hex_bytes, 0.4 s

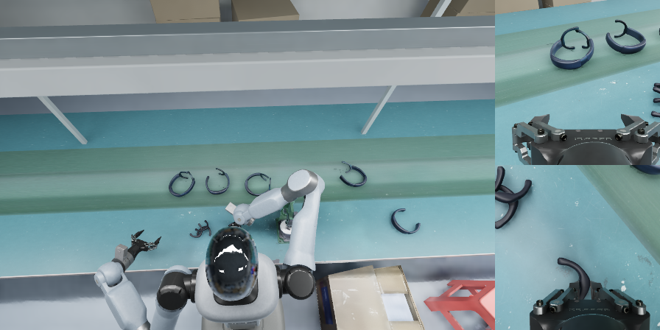R -59 1329 460, -13 98 18, 58 -7 81, 16. L -512 1248 379, 26 59 77, 94 2 -33, 103. Camera 1360, 0 84 55, 100 0 0

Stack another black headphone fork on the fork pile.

8027FD7F3806803809BF4800800800800800800000
